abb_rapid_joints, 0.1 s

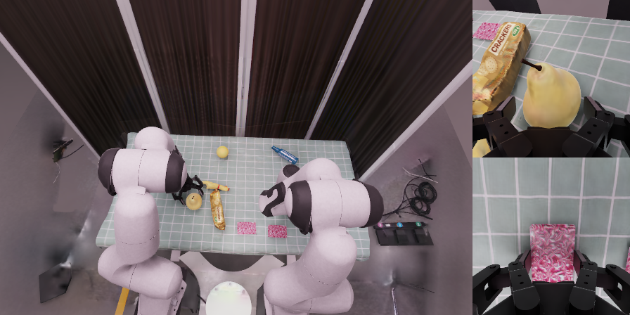R joints 1 14 4 -156 -7 170 51, 391 -208 15, 0 -1 -100, -100 -8 0, 53. L joints -11 26 17 -132 -37 114 145, 365 193 32, -49 -49 -72, -48 84 -25, 85. Camera -94 -30 1222, 51 3 -86, 10 -99 2
T_ROB_R: MoveAbsJ [0.6,14.1,4.4,-155.6,-6.7,169.5,51.4], vmax, fine, tool0;
T_ROB_R: g_MoveTo 52.6;
T_ROB_L: MoveAbsJ [-11.5,26.2,16.7,-131.8,-36.7,113.8,145.2], vmax, fine, tool0;
T_ROB_L: g_MoveTo 85.0;

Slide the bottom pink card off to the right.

T_ROB_R: MoveAbsJ [-1.6,10.0,6.0,-157.3,-4.9,166.7,49.1], vmax, fine, tool0;
T_ROB_R: g_MoveTo 51.9;
